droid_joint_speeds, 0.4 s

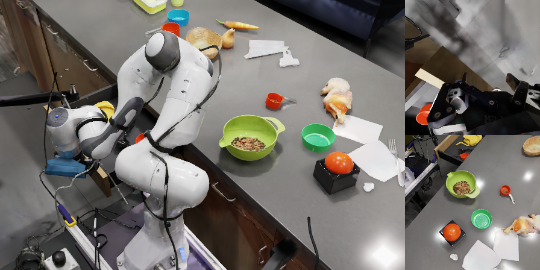R joints 25 51 64 -139 -96 132 118, -47 474 -78, 13 20 -97, -70 72 5, 88. Camera -421 -673 1138, 47 56 -68, 77 -64 0

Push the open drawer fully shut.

[0.01, -0.05, -0.08, 0.05, -0.01, -0.31, -0.11, 0.00]
